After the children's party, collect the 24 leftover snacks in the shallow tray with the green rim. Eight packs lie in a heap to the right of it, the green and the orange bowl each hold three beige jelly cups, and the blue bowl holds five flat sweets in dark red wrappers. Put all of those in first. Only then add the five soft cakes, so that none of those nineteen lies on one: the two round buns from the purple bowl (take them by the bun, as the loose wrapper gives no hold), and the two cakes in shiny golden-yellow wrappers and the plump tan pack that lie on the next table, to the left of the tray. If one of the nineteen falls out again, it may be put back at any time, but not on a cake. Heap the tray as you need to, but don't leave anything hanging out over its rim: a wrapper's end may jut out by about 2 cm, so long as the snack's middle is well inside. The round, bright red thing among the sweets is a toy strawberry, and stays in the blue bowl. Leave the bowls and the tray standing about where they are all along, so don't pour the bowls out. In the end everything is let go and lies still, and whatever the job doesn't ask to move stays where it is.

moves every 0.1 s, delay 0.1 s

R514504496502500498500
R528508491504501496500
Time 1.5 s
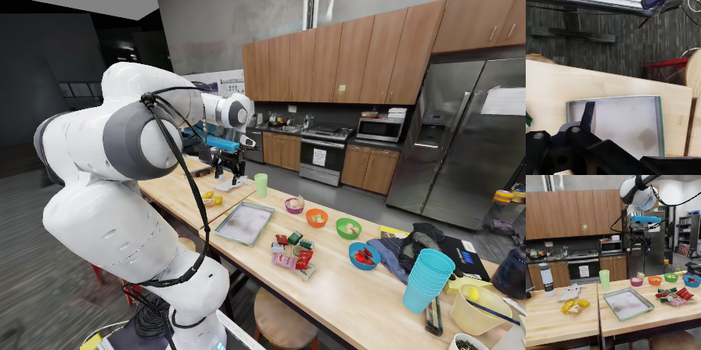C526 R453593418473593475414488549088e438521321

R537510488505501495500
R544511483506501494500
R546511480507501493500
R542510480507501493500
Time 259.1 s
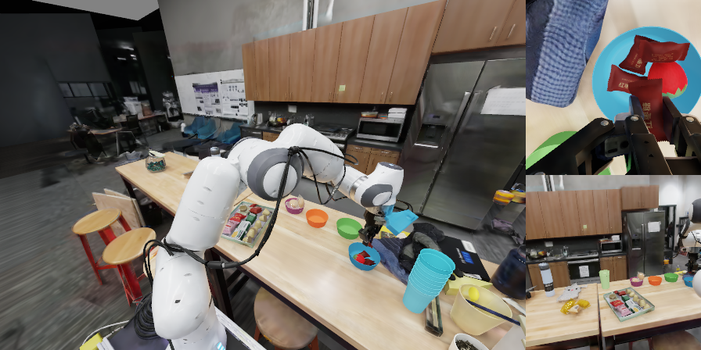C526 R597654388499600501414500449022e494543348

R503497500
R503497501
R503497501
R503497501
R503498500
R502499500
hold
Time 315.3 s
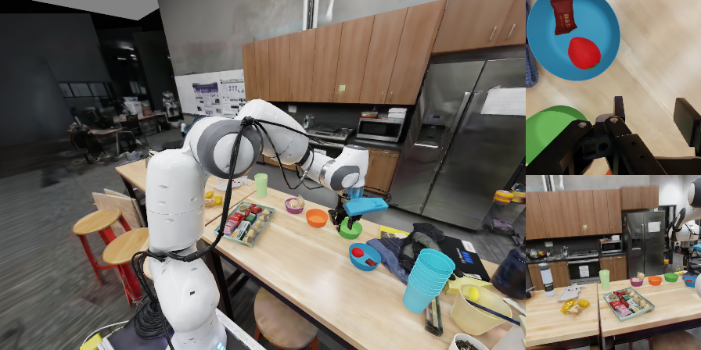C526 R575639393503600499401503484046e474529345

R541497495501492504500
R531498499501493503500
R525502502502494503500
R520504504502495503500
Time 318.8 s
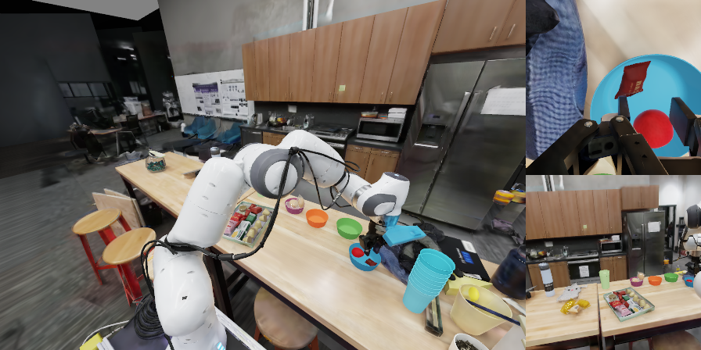C526 R599662381498600499403498477040e496547353

R504529503
R503527503
R502525503
R501524503
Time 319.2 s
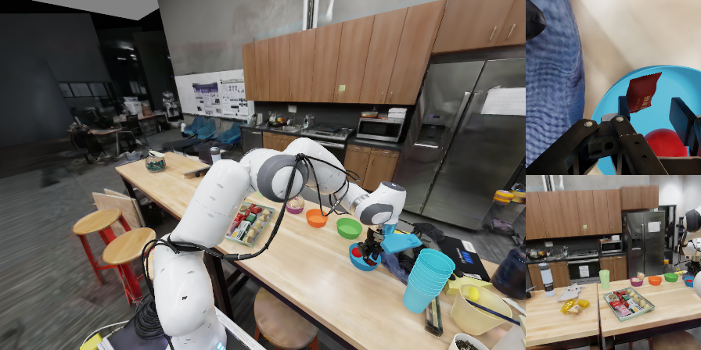C526 R600672381498600499403498477040e499551355

R501517503
R501510503
R501505503
R502501503
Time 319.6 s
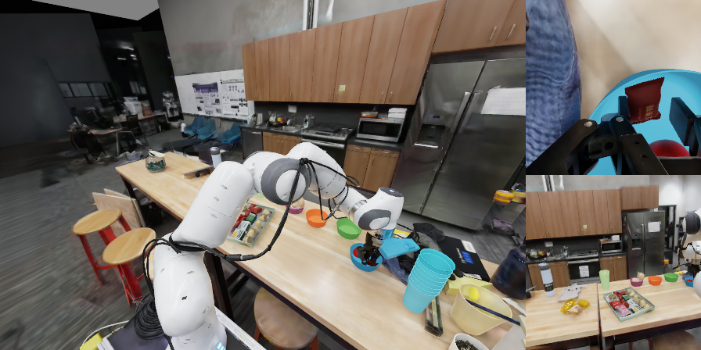C526 R600676382498600499403498477040e501553355

R500501501
hold
R498501499500500499460
R497500499500500500460
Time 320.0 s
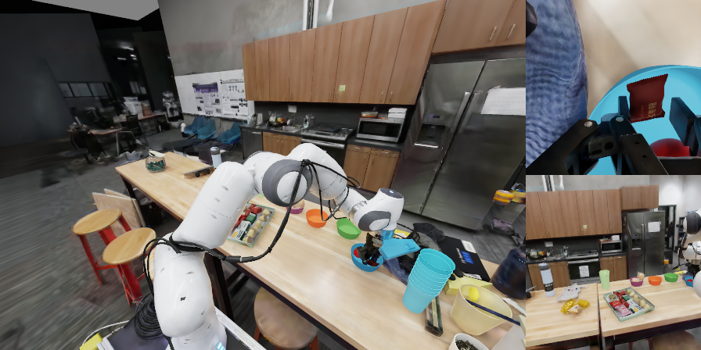C526 R601677382500600500403500477037e501553355

R497498500500500500462
R496499499499500501472
R496498499499500501473
R496498499499500501472
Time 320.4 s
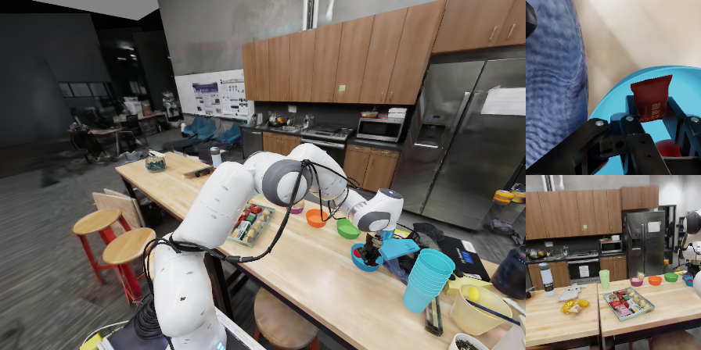C526 R601677382500600501403500477027e501553354

R497498499
R497498499
R498498499
R499498499
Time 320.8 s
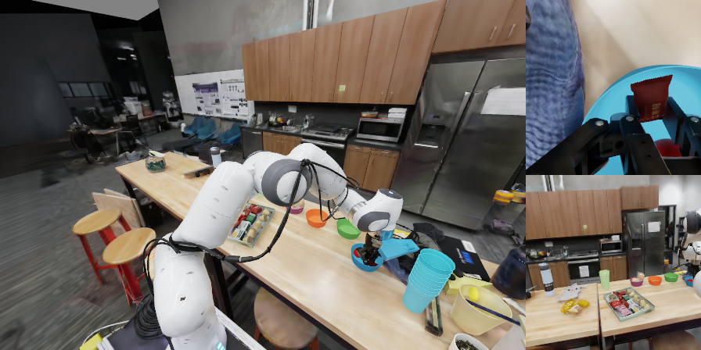C526 R600677382500600501403500477027e501553354

R498492500
R496485501
R494466502
R492450503
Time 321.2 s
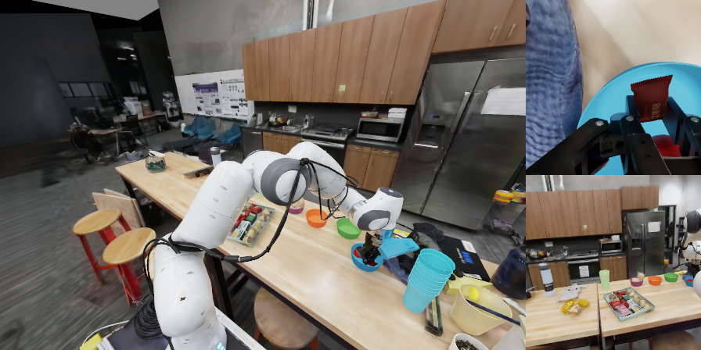C526 R599674383499600500403499476027e499551354

R493438502
R494432499
R496451497
R498473496
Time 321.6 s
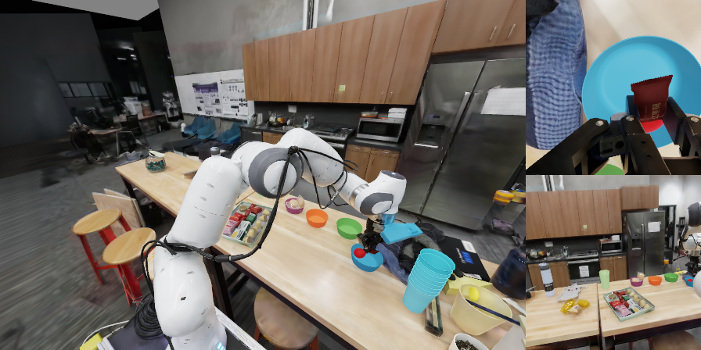C526 R598657384499600501403499475027e494545351

R499493496
R501504497
R502506497
R503504498
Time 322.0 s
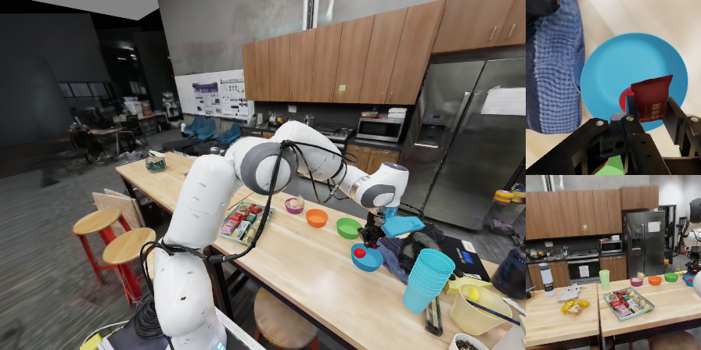C526 R597652383499600501403499476027e492542350

R505503499
R505503500
R505502501
R505502501
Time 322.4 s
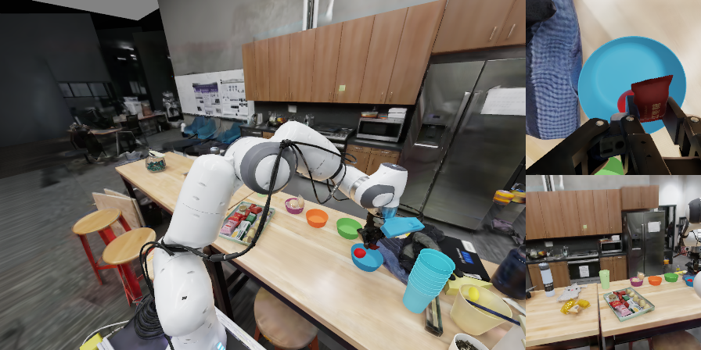C526 R596653383499600500403499477027e492542350

R505501501
R505500502
R505499502
R504499502
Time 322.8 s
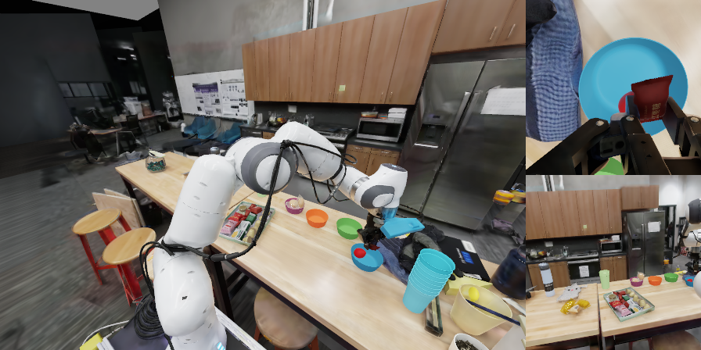C526 R597653383499600500403499477027e492542351

R502500501
hold
hold
hold
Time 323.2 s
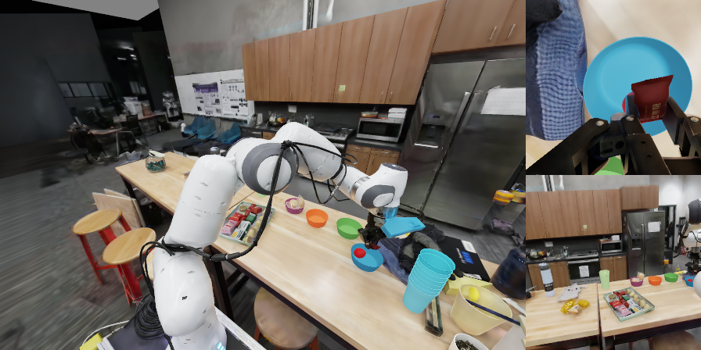C526 R598653383500600500403499477027e492543351

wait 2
R486500505501502500490
R471500510501504500490
R459500514501505500490
R448498515501505500490
R442495514501506500490
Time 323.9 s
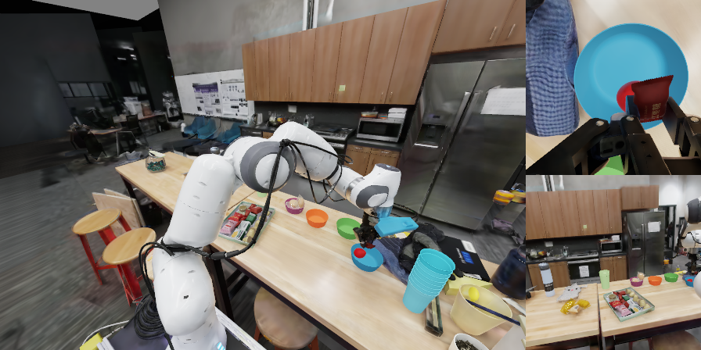C526 R594655387500600500402500481027e490541352

R441493511501506500490
R439492509501506500490
R439493508501506500490
R440494508501506500490
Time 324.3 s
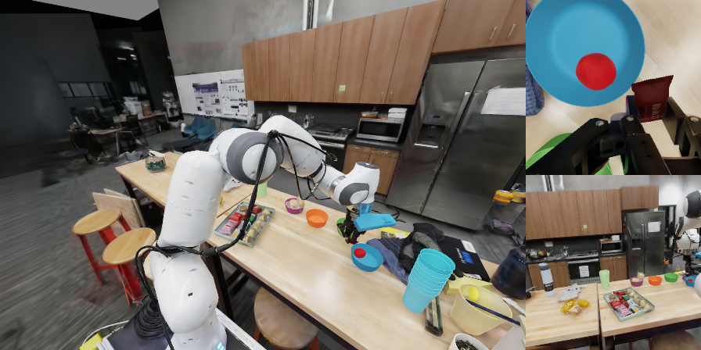C526 R581654393500600499401500487027e483536351

R440494509501506500490
R440495509501506500490
R441495509501506500490
R441495509501506500490
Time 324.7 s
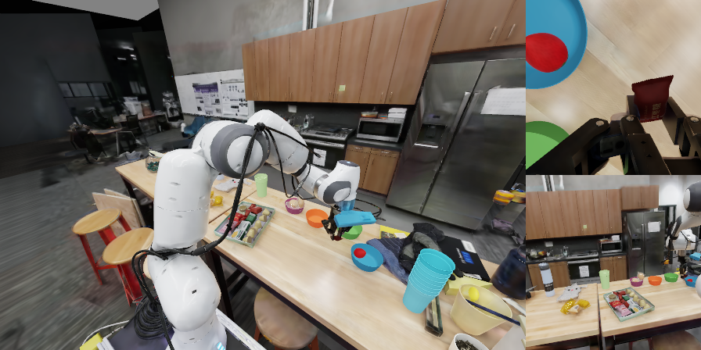C526 R567654398500600499400500493027e475531349

R441494509501506500490
R443494509501505500490
R443494509501505500490
R443495508501506499490
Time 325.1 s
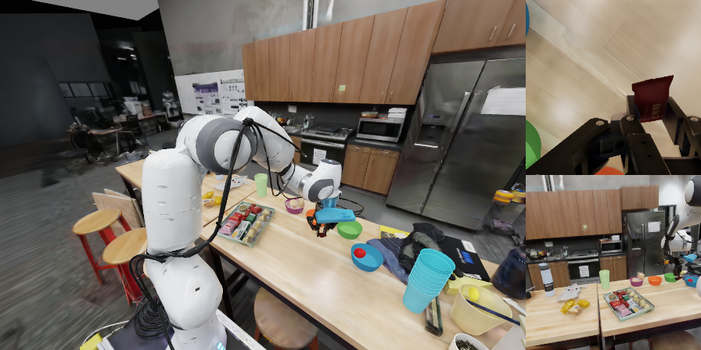C526 R551654404499600499400499500027e468527346

R444495507501506499490
R443495507501506499490
R443495507501506500490
R445495507501505500490
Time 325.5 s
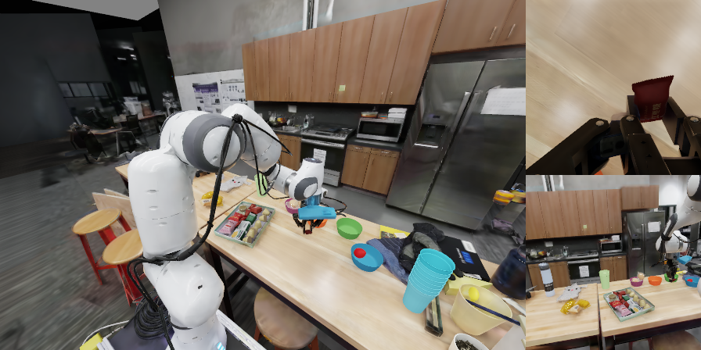C526 R539654408500600499400500506027e463525344

R446495507501505500490
R446495507501506499490
R447496506501506499490
R447496506501506499490
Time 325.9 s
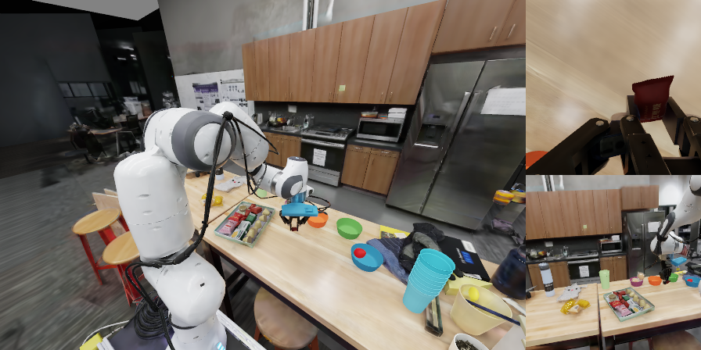C526 R523654414499600500401499512027e457523341

R447496506501506499490
R449496506501506499490
R449496506500506499490
R449496506500506499490
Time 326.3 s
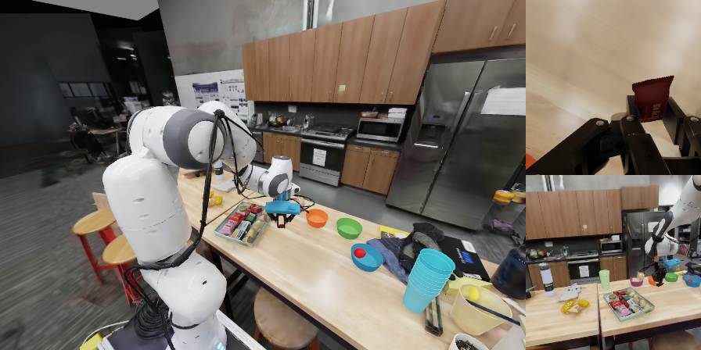C526 R510654419499600500402499518027e454522339

R450496505500506499490
R450497505500506499490
R451497505501506499490
R452497505501506499490
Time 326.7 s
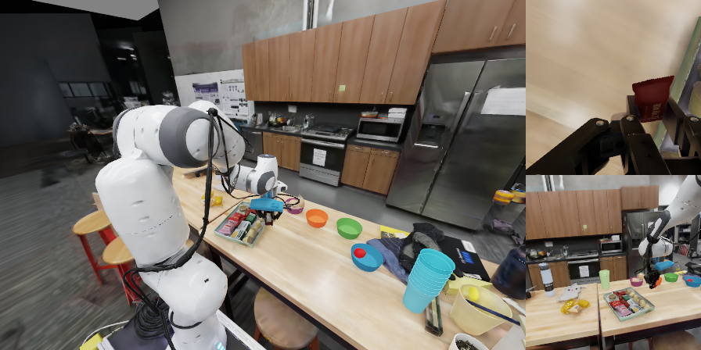C526 R496653424500600499403500524027e450522338

R452497505501506499490
R451497505500506500490
R452497505500506500490
R452498505500506500490
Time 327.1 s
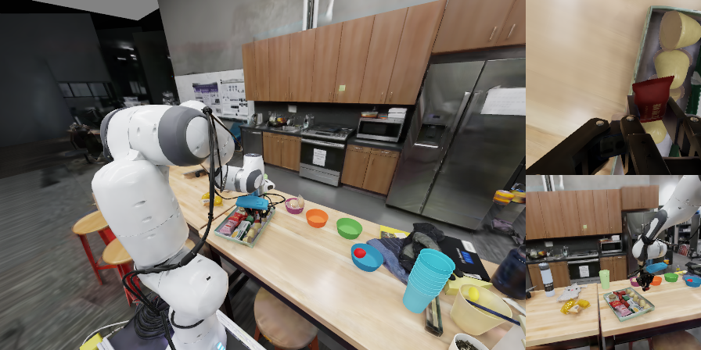C526 R483653429500600500404500529027e447522338

R451498505500506500490
R452498505501507500490
R452500506501507501490
R452502507500507501490
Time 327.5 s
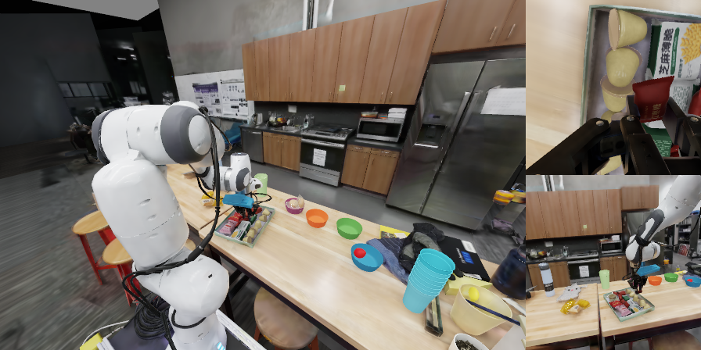C526 R467653434501600500406501535027e445522338

R454504507500507501490
R461517506500506501490
R468530506500505501490
R477536504499504501490
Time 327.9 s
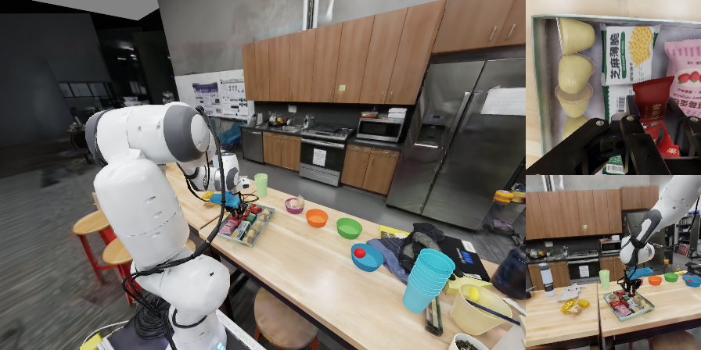C526 R455655437501600501409500541027e444522341

R486539500
R493537498
R497529497
R498522497
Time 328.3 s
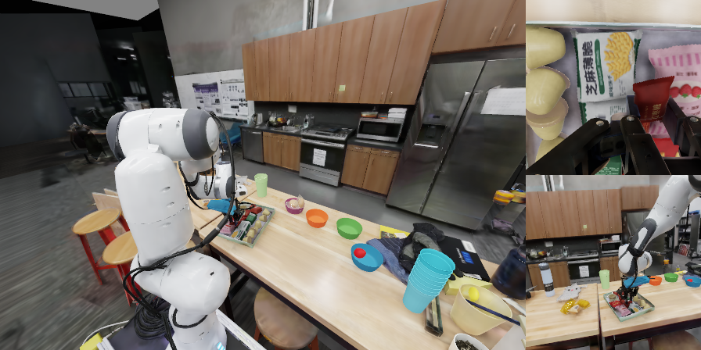C526 R452666438500600500410500543027e446524349

R500513497500500500516
R501506497500500500516
R502502496500500500516
R502501496499500499511
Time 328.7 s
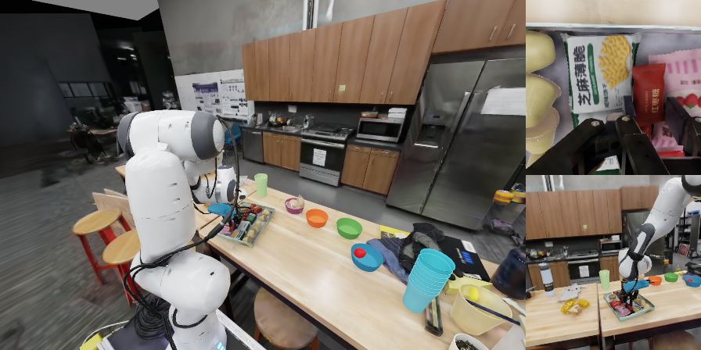C526 R451669438500600501410499543041e448525352

R502501496
R502501496
R502501496
R501501496
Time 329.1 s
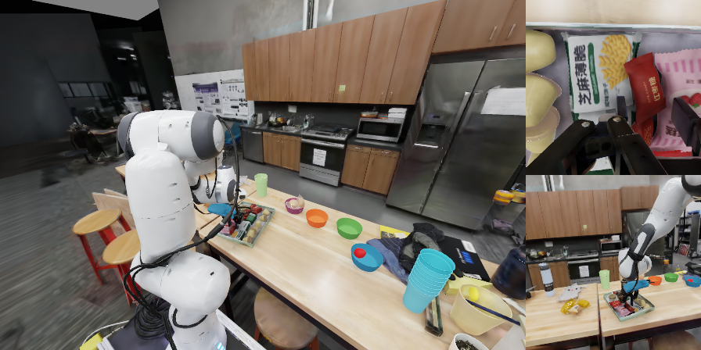C526 R451669438500600501410500543043e448525352

R501501496
R501501496
R501500496
R501500497
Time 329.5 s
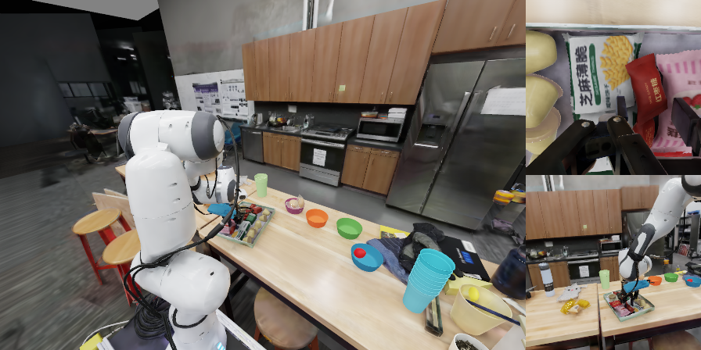C526 R451669438500600500410500543043e448525352

R500479497
R500458498
R509443505
R518434512
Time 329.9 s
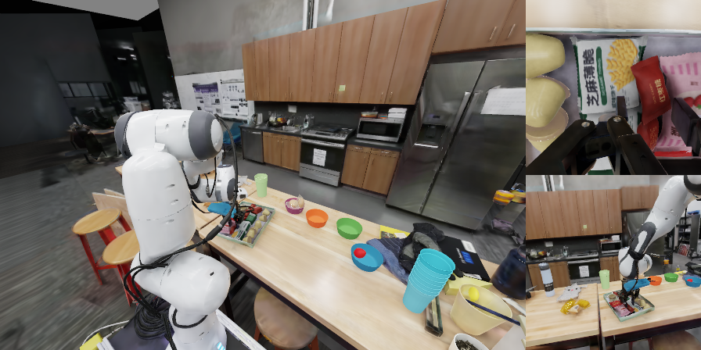C526 R453664437501600499410502544043e447524348

R527444517502498502505
R533458520501498502505
R533473520501498503500
R534482522500498503504
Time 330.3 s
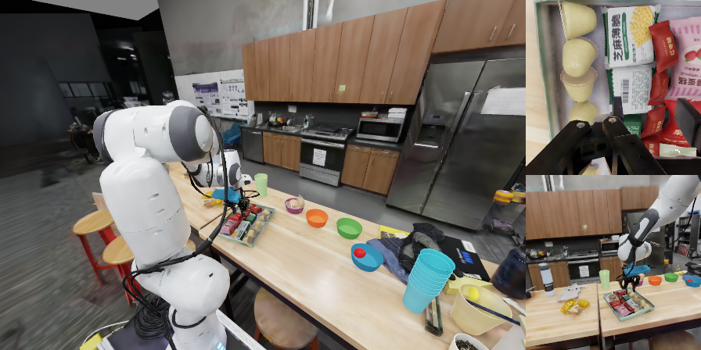C526 R463649442503600500410503544048e445522342

R534486525500498503500
R532489526500498503500
R534490529500497503500
R536490530499497503500
